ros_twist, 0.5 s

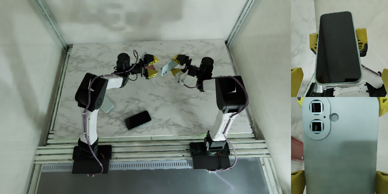R 431 -139 181, 47 88 -6, 14 -1 99, 75. L 410 -44 194, 10 -99 -2, 4 -2 100, 92. Camera -179 12 985, 46 1 -89, -2 -100 -2

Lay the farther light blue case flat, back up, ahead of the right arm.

right_twist: {linear: {x: -0.092, y: -0.102, z: -0.100}, angular: {x: -0.28, y: 1.06, z: -0.54}}
right_gripper: {position: 0.060}
left_twist: {linear: {x: 0.010, y: 0.020, z: 0.001}, angular: {x: -0.02, y: 0.01, z: 0.06}}
left_gripper: {position: 0.093}
